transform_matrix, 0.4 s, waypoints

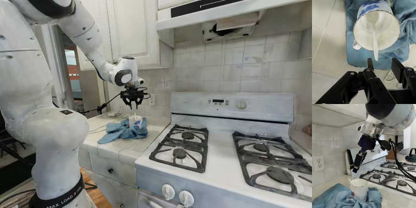R 490 238 179, 27 32 -91, -74 67 1, 31. Camera -41 -458 396, 72 66 -22, 67 -74 -4
matrix: -0.613 -0.742 0.271 0.490 -0.672 0.670 0.315 0.238 -0.416 0.011 -0.910 0.179; gripper: 0.031

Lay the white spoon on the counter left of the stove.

matrix: -0.512 -0.808 0.293 0.520 -0.702 0.590 0.399 0.277 -0.495 -0.001 -0.869 0.123
